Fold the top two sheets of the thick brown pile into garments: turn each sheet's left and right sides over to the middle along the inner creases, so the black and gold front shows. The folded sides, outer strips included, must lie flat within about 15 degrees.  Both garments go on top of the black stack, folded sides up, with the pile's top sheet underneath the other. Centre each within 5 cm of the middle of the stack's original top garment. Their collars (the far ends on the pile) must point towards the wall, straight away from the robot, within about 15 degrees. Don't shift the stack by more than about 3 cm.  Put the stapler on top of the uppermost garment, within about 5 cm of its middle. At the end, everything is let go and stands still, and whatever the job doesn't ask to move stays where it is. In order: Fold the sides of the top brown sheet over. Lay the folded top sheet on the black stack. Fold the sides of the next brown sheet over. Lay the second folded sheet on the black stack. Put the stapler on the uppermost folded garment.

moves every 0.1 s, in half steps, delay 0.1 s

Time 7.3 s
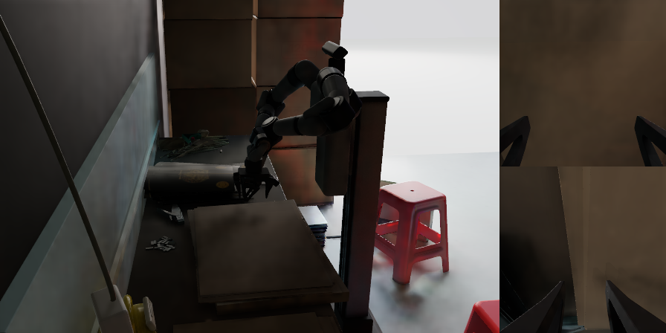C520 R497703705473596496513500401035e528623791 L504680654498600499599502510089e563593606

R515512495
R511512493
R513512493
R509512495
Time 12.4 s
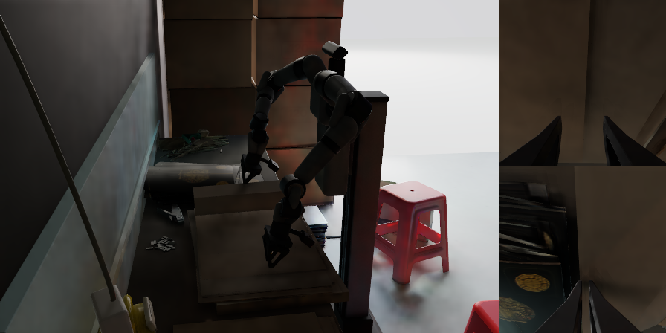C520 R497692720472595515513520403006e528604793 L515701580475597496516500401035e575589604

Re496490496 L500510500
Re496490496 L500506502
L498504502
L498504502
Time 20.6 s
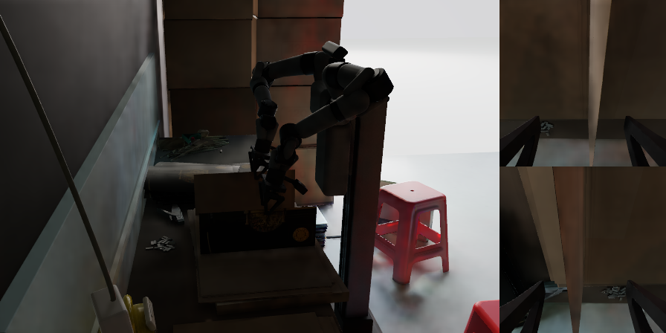C520 R506672687475597496514500401071e518592776 L513675618473596496513499401071e590573610

R498512502 L504516500
R498508500 L504514500
R498504500 L506514501
L506512501
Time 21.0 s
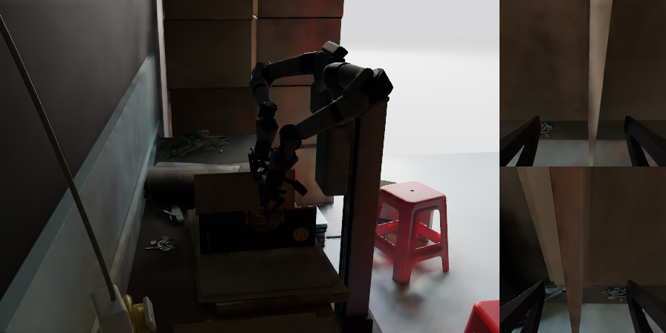C520 R506673687474597496514500401071e517593775 L513676618473596496513499401071e590574609

L504512500
L504510502
L504510500
L502508500
L500504500
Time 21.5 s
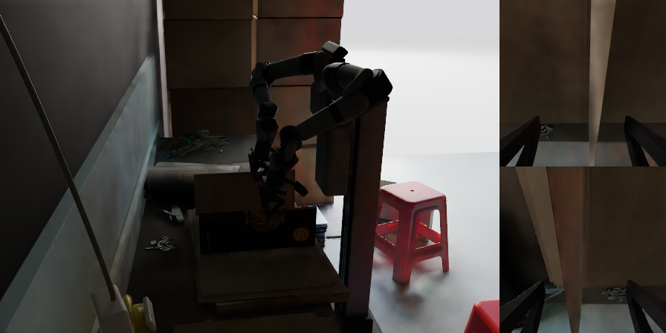C520 R506673687475597496514500401071e517593775 L513677618474596496513500401071e589574609

hold
hold
hold
R500500500500502500460 L500500500500500500460
R500500500500500500460 L500500500500500500460
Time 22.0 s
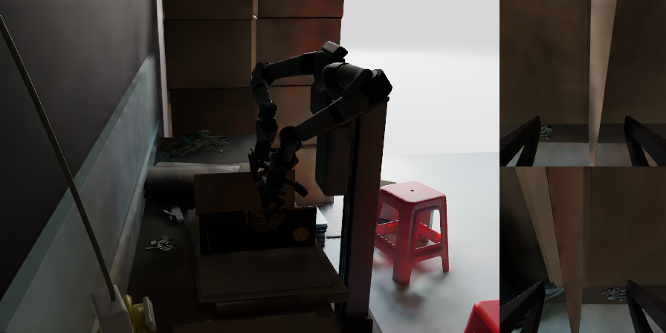C520 R506673687474597496514499401064e517593775 L513677618474596496513500401064e589574609

R500500502500500500460 L500500500500500500460
R500500502500500500463 L500500500500500500463
R502500500500500500479 L500500500500500500479
R500500500500500500494 L500500500500500500494
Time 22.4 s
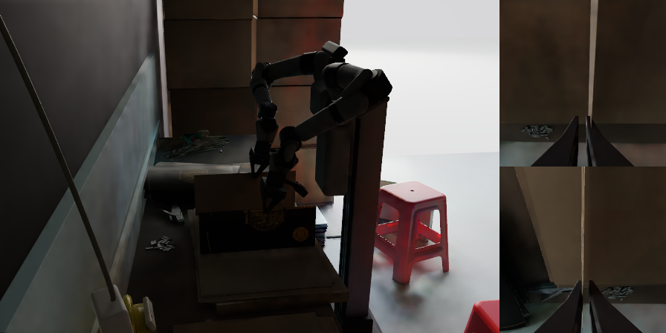C520 R506673687474597496514499401006e517593775 L513677618474596496513500401006e589574609

R500500500500500500494 L500500500500500500495
R500500500500500500494 L500500500500500500495
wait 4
R500498500 L500498500
R500496500 L500496500
R495484510 L495484510
R490472519 L490470517
R477460536 L481460534
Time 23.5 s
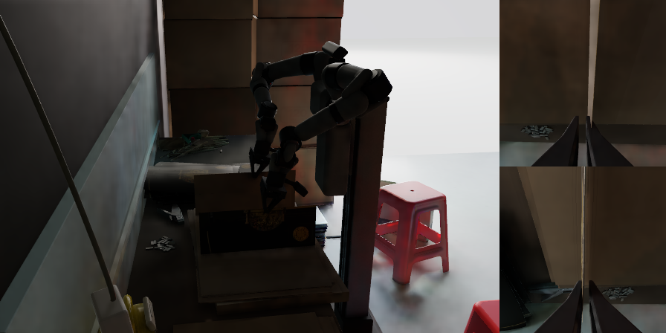C520 R505673688475597496514500401006e518592777 L514677619475597497514500401006e589574609

R465456547 L470452545
R463458555 L461452555
R463458555 L464456557
R465458555 L464456557
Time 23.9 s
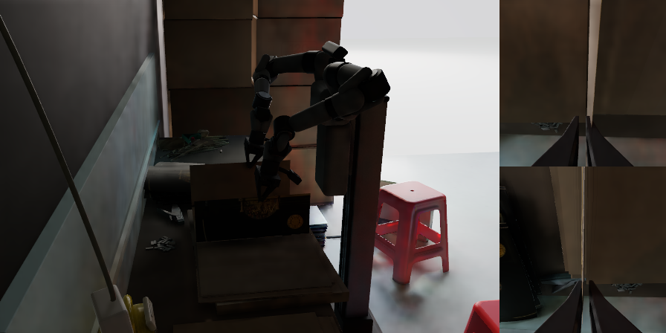C520 R500665697475597496514500401006e525586784 L509670628475597497514500401006e587573609

R465458555e545454530 L464454557
R464462557e546456526 L464458557
R464464557500502502494 L463460557
R464474559 L460468561
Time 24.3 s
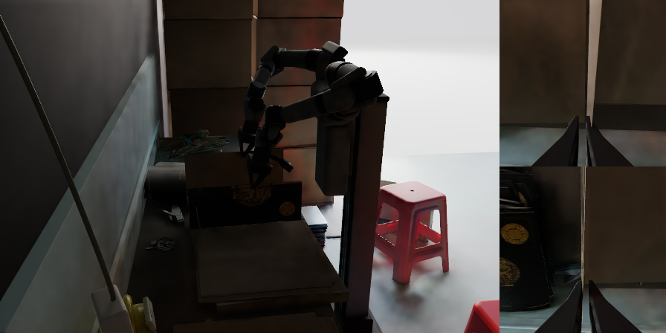C520 R494659708475597496514500401006e533578790 L503663639476597497514500401006e582574609

R462482559 L460476565500504504495
R464490563 L460482566500504504495
R464492565 L458484566
R464494565500504502494 L460486566
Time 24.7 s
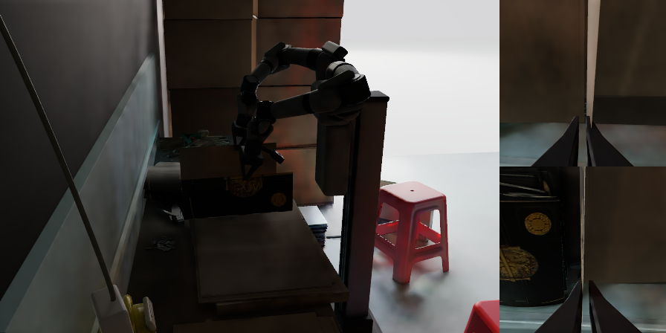C520 R488656720476597496514500401006e539576795 L496661651476597497513501401006e573576608

R464496565 L460488565
R464496565 L462490567500504502495
R464496567 L462490567
R466498565 L463490569
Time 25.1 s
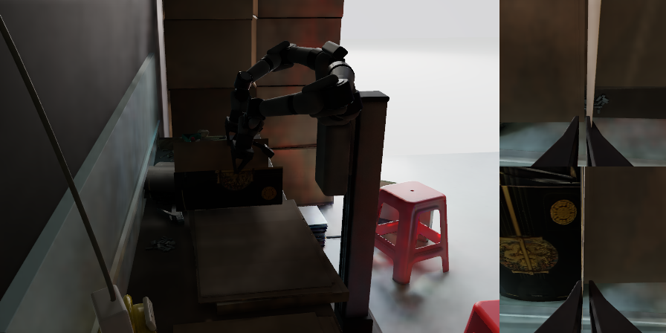C520 R481656733474597497513500401006e544575798 L488660664475597497513500401006e562580610

R466498565 L465492569
R468498563 L465494569
R468498565 L466494567
R468500565 L467496569
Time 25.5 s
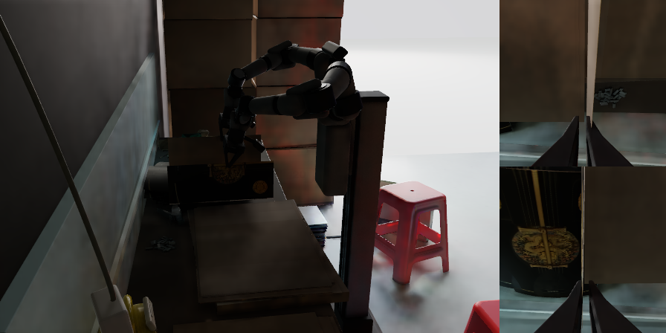C520 R474655746474597497512500401006e546575799 L481659676474597497512500401006e550584614

R470500563498502498494 L467496569500504500495
R470500561 L469496569
R470498563 L467494569
R470500561 L469494571
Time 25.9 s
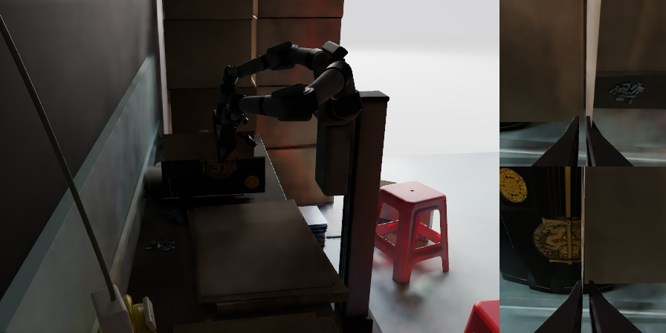C520 R467655758474597497512500401006e545576800 L474659689474597497512500401006e539588621

R472502562500502500494 L469496573
R472504558 L473498572
R475506556 L475500574
R475506552 L475502572500504500495
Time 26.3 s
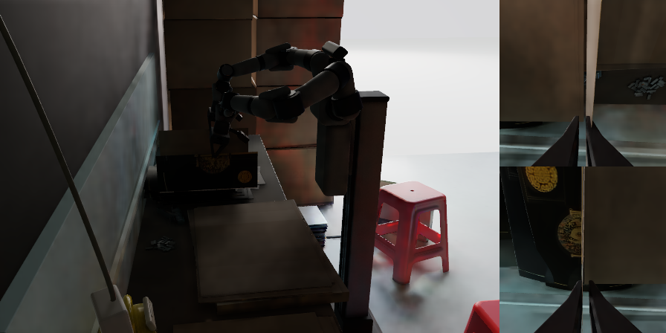C520 R461655772474597497511500401006e544578801 L467659702474596497511500401006e529592630

R473508550 L475502572
R472506546498502500494 L477504570
R474508544 L477504574
R476508540 L479504570e472502566
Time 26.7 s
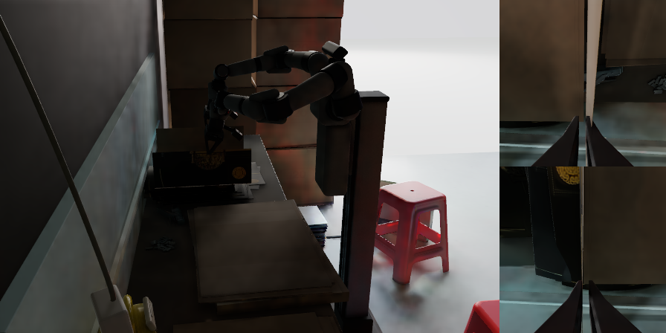C520 R456656783475597498510500401006e541581801 L462660715474597497511500401006e522596641

R479508536 L482502563e478498560
R482506524 L486498545
R485508511 L489498535
R488510503 L491502529
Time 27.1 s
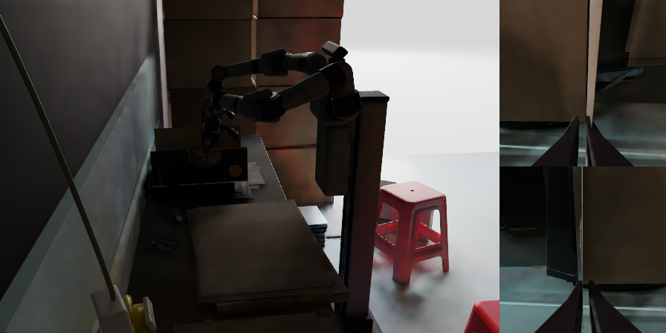C520 R453658791475597498510500400006e539584801 L458662725475597498511500401006e518598651

R490510501 L496504526
R492508499 L496504522
R492508499 L496506518
R492504497 L499504514
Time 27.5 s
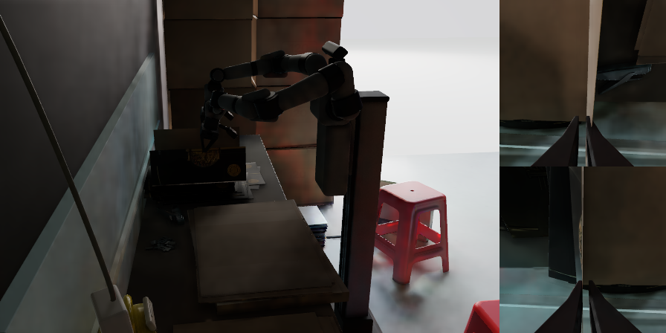C520 R452660792475597498510500400006e538586801 L457663729474597497510500401006e517598655

R492506495 L499504510e499490512
R493506491 L499506510e499490512
R493506491 L499506508
R493508491 L501500510
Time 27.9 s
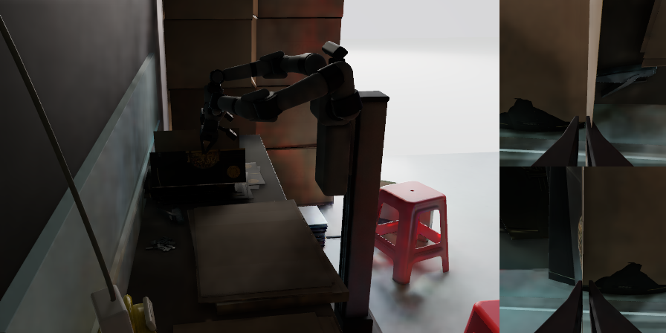C520 R452662793476597498510500400006e537587801 L456665731474597498510500401006e516599658

R493506491 L501500508
R495502491 L502498504
R495500491 L502498504
R495500493
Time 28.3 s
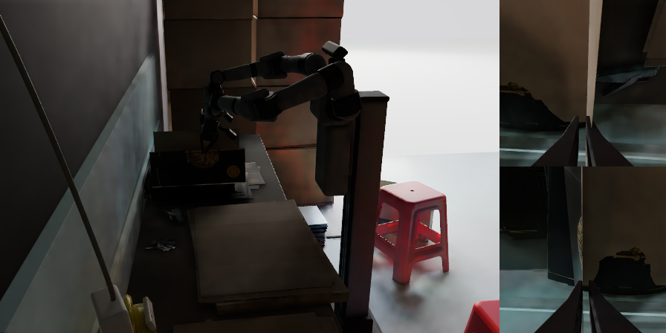C520 R452662792475597498509500400006e537587801 L456665732474597498510501401006e516599659

R495500493
R495500493 L502496502
R495500493
R496500496
R498500496
hold
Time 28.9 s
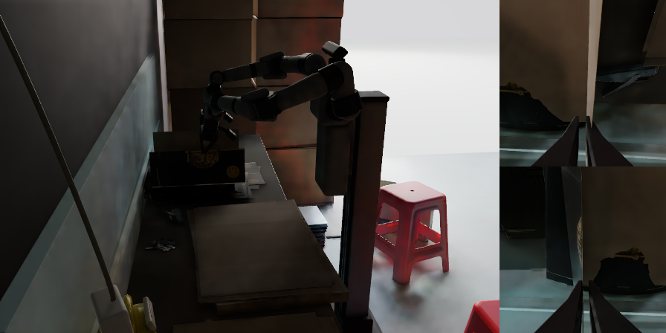C520 R451663792475597497510500400006e537587801 L456665732474596497511500401006e516599659

hold
R498498500500500500534 L502500502500502500535
R500498500500500500534 L502500502500502500535
R500498498500500500526 L498498500500500500526
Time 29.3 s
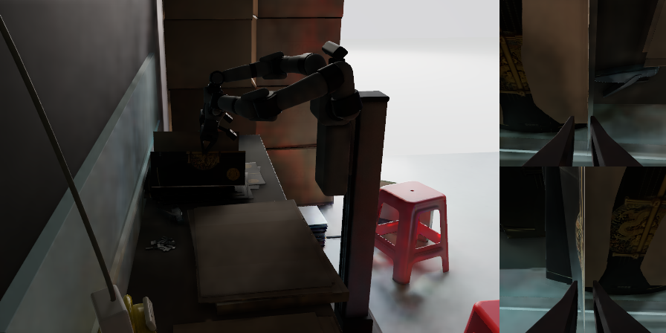C520 R451663791474597497510500400023e537587801 L457666733474597498510500400023e516599659

R502500502500500500507 L495498493500498502507
R502500504 L495498493
R502498504 L494498495
L493498493
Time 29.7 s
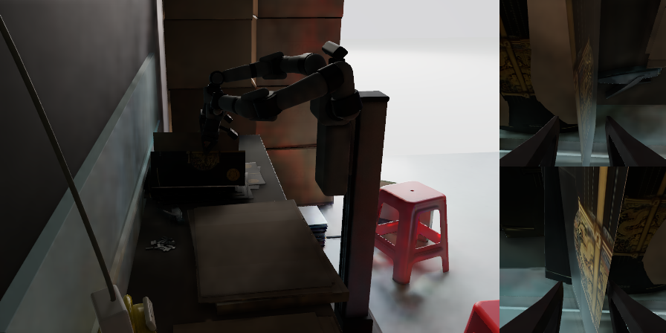C520 R451663791474597497510499400039e537587800 L457665734474597498508500400039e516599659

L493504507
L494512520
L496524544
L502534568
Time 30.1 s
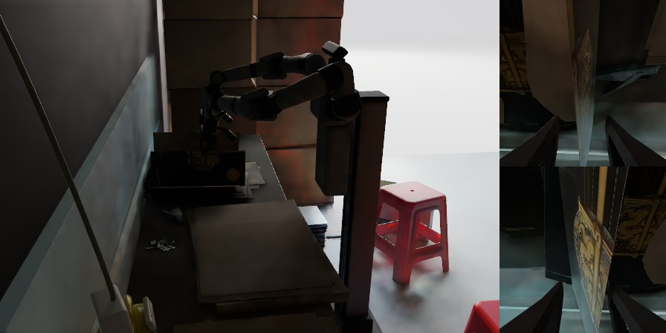C520 R451663791474597497510499400039e537587800 L455666734472596496510499401039e516599662

L507546575
L507548571
L506552565
L508558561
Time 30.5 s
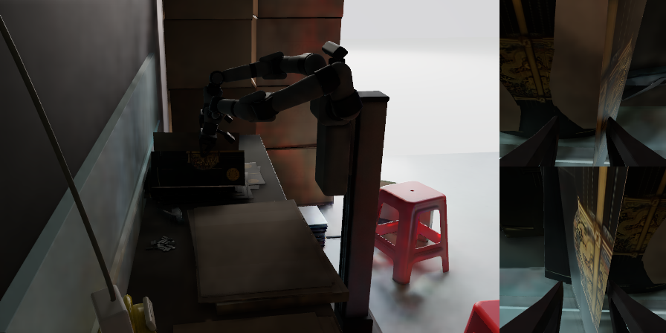C520 R451663791474597497510499400039e537587800 L453673746472596496510499401039e515603674

R502502500 L510544559503502494500
L513528557503502494500
R502508484 L511484535
R503516470 L515456513
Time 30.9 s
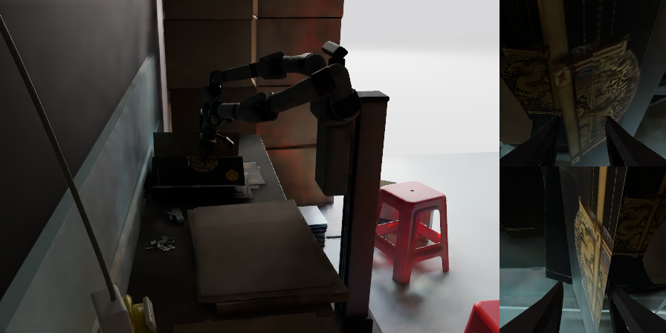C520 R451663791474597497509499400039e537587801 L453680755473596496510499401039e516606685

R505526448 L509466467
R504530438 L497486429
R505534430 L497506409
R501536430 L499508409
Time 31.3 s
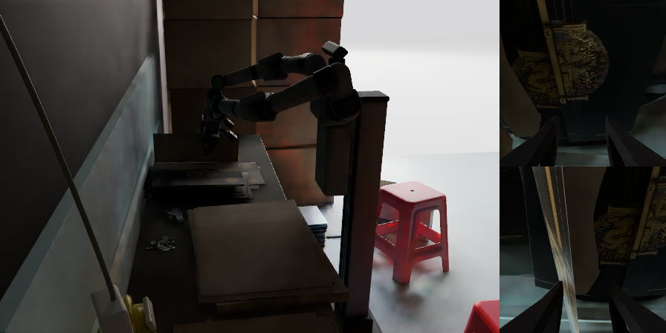C520 R453668783475597497509499400039e537588800 L456674751474597500508502400039e515605677

R502542436 L502502418
R504548440 L505500424
R507556442 L503500422
R509560445 L504500420
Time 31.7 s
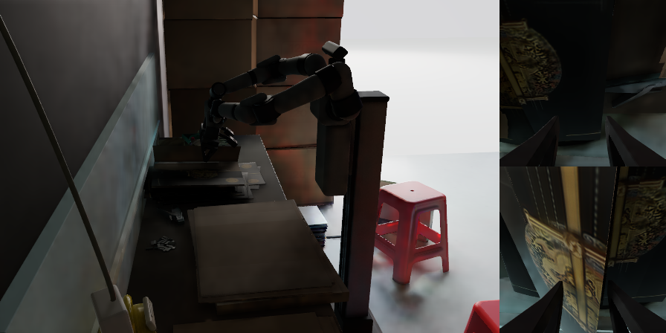C520 R452675772473596497509500400039e535591799 L457674735474597498508500400039e516603662

R507526448 L503488428
R506492456 L503480442
R499476464 L504476456
R497474472 L505482466
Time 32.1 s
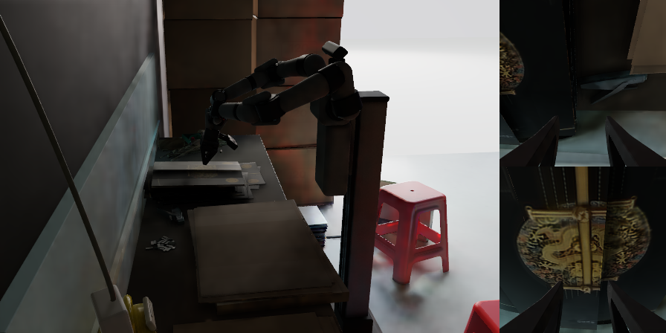C520 R455680764475597497509499400039e533593798 L457672722474597497510500400039e518599652

R498486478 L504488476
R502488482 L503492484
R502486484 L505492490
R502482484 L503494492
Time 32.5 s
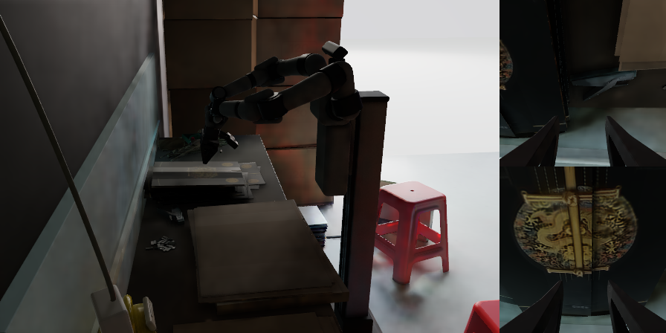C520 R454676761474597497509499400039e533591797 L458669718474596497510500401039e520597648

R499486488 L501494494
R503490490 L503496494
R503490490 L505494494
R503490488 L503494494
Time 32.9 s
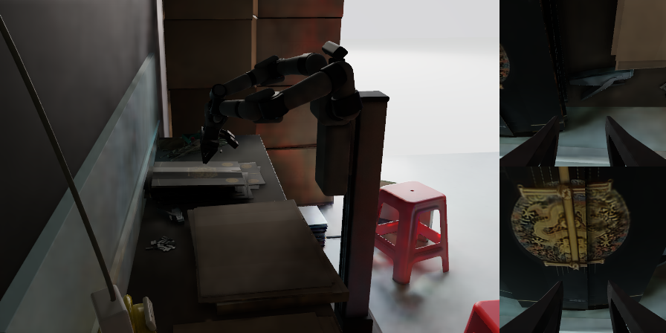C520 R454674760474596497509499400039e533590797 L458669716474596497510500400039e520596647

R503488490 L503494494
R503494490 L502498498
R503498494
R502502496
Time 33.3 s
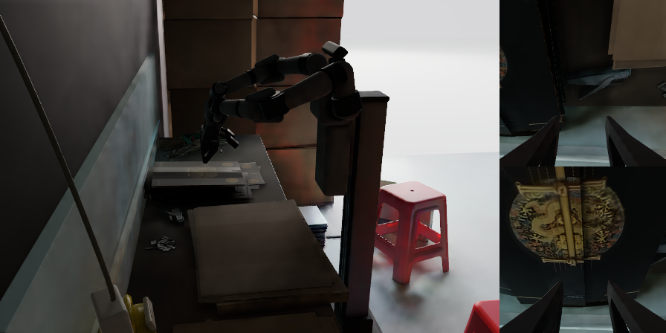C520 R454672759474596496509499400039e533589797 L458668715474597497510500400039e520596646

R502502496
R502502496
R502502496
R503500494
R500500496
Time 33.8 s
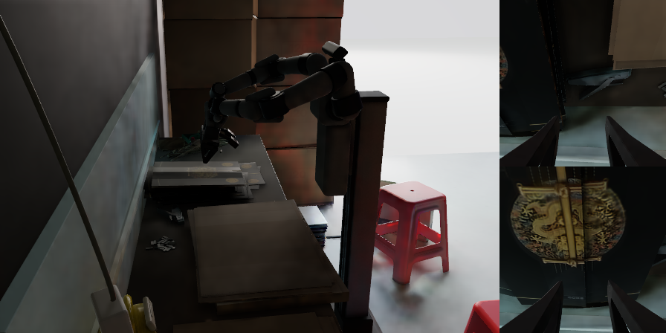C520 R454672759474597497509499400039e533589797 L458668715474597497510500400039e520596646

hold
hold
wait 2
R503500490 L503502490
R504502480 L504504480
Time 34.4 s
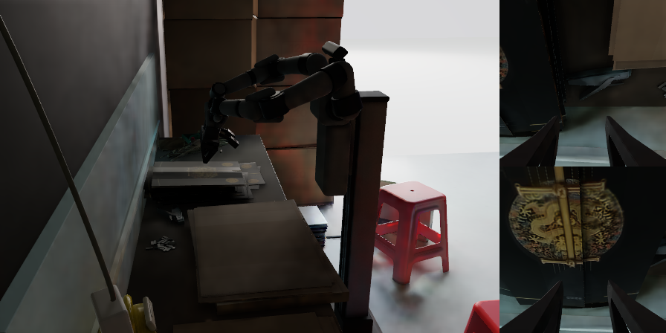C520 R454672758474597497509500400039e533589797 L458668715474597497509500400039e521596645

R510506457 L506506458
R509506443 L510512439
R515508431500498500500 L511516427
R513508429 L509516423
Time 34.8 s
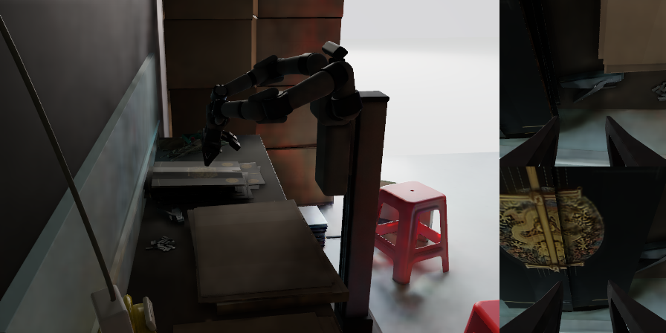C520 R457674750475597498510500400039e531590795 L460669708475597499509501400039e523595640

R515508429498496500500 L509514423
R513508429 L509514423498496502500
R513508431 L509514423
R515510427 L511516423
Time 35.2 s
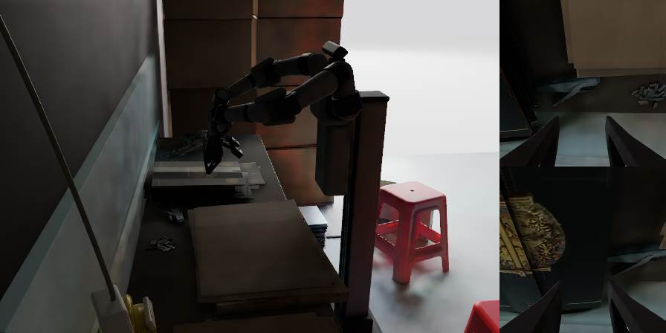C520 R459675736475597497511500401039e528592792 L462672694474597498510501401039e529593631

R517510427500498500500 L511516425
R517510427 L513516425
R517516429498496500500 L513516425
R516520433 L515518425
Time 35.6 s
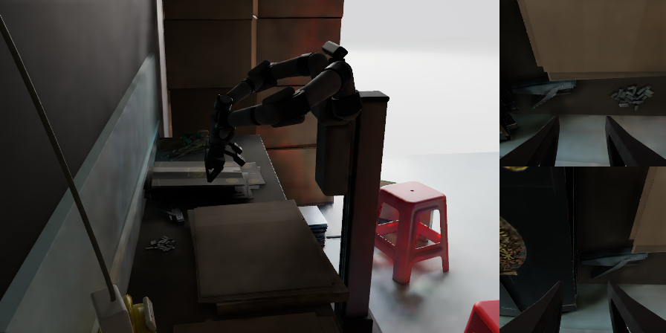C520 R462677722474596497512500401039e524595788 L465674680474596498511501401039e535591624

R517536443 L513518425498496500500
R519550450 L517520425
R518560456 L517520425
R514562457 L517520425
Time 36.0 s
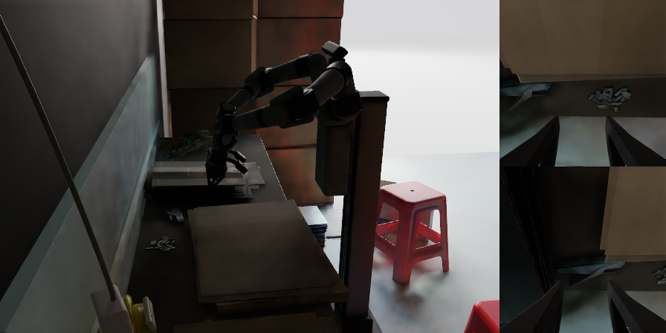C520 R465683710474596495514499401039e519600783 L466676666473596497512501401039e541589619

R511562465 L517522427
R511554471 L518526435
R508540479 L519526448
R503536488 L518524460
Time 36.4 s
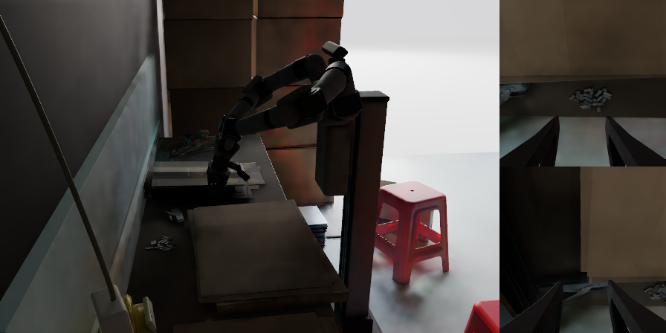C520 R468693703475597495514498401039e517607778 L468678654472596497511500401039e546588616

R501534492 L513520465500496496500
R503532494 L513520465
R503526494 L513520471
R501520494 L512518477
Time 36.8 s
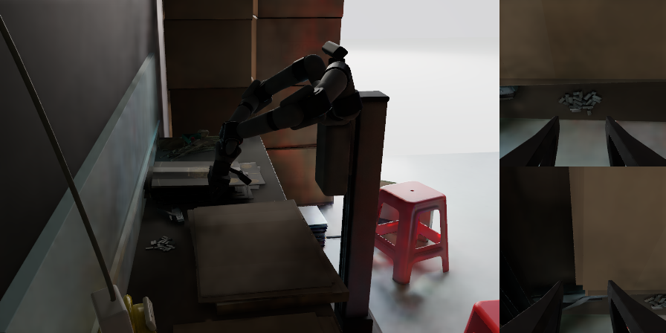C520 R468698701474597496514499401039e516611776 L469679649472596497513501401039e548587615

R500518496 L512518481
R500516496 L512518481
R500516496 L512518481
R500518496 L512518481
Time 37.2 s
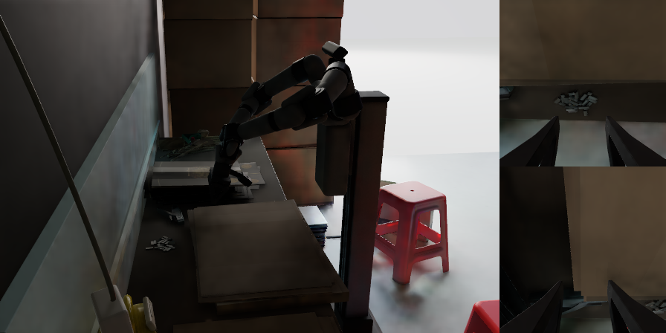C520 R468701701474597496514500401039e515613775 L470679646472596497513501401039e549587614

R502518496 L512518481
R502514498 L511516485
R500508498 L509516489
R498506500 L509516493
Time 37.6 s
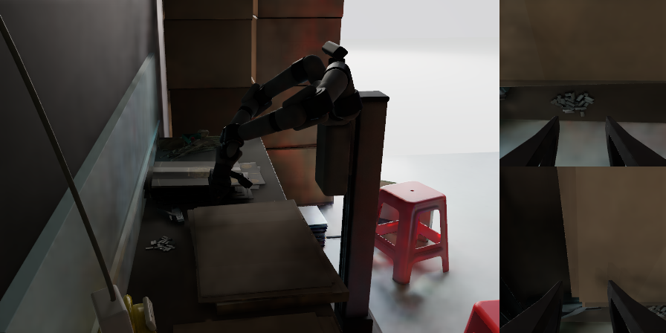C520 R468703700474597496514500401039e515614774 L470680644472596497513501401039e550587614

R500504500 L509516493
R500504500 L509516495
R500504500 L509514495
R500504500 L506510497
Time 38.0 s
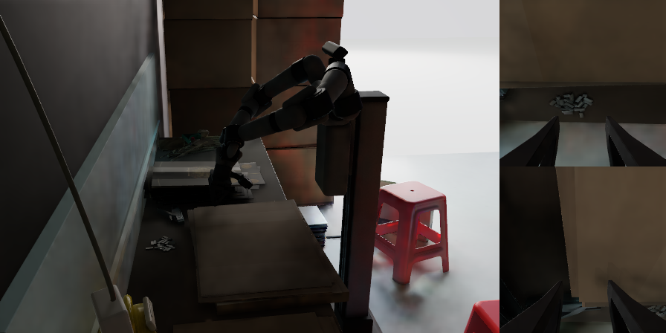C520 R468703700474597496514499401039e515614774 L470681644473596497513501401039e550588614

L504506496
L502504496
L502502498
hold
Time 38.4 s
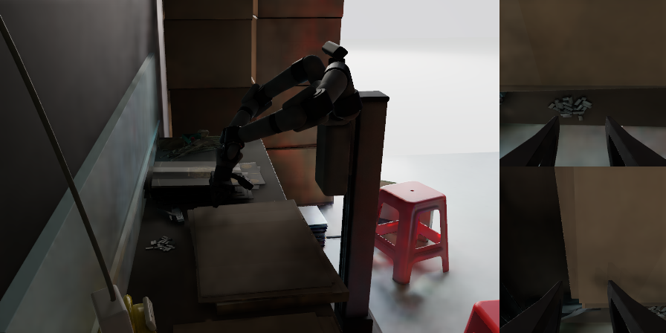C520 R468703700474597496514499401039e515614774 L471681644474596497513500401039e550588614

hold
R500506502
R498512502500496500500
R500512500
R504512498
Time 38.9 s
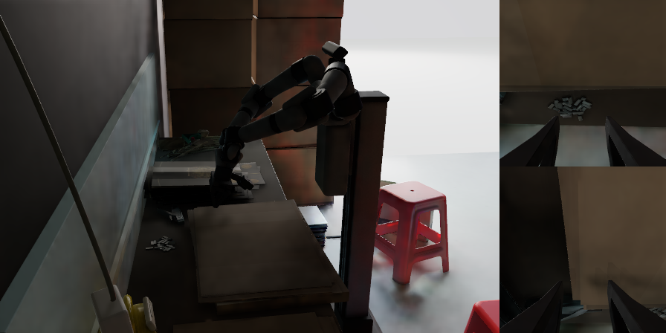C520 R467705701474596495514499401039e515615774 L471682643474596497513500401039e550588614

R504514496
R502512498
R504512498
R502512496
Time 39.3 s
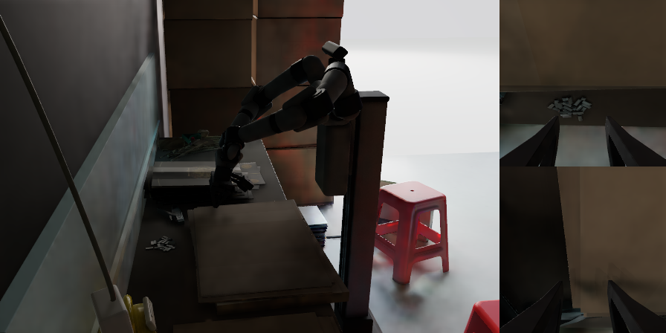C520 R467707701474596495514499401039e515616773 L471682643474596497513500401039e550588614

R502510498
R504510498
R500500500
R500500500
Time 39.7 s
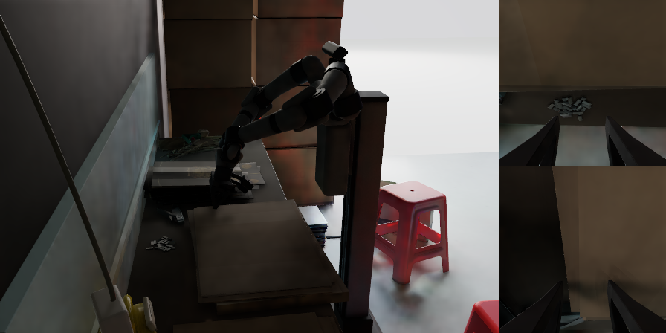C520 R467708700474596495515499401039e515617773 L471682643474596497513500401039e550588613

hold
R500498500
R502496502
R502494502
R500496502
R500498502500500502461 L503504490
R502496502500500500461 L504506480
R502498504500502500476 L510512459
